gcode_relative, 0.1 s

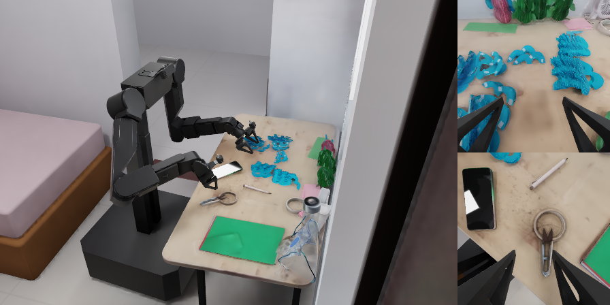R 361 -157 80, 34 33 -88, 70 -72 0, 61. L 438 227 53, 78 -1 -63, 0 -100 1, 99. Camera 909 -1467 1216, -28 78 -56, 94 34 0

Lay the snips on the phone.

T1 G91 G1 X0.3 Y-10.4 Z1.0 A-0.2 B-0.1 C-0.4 S55.8
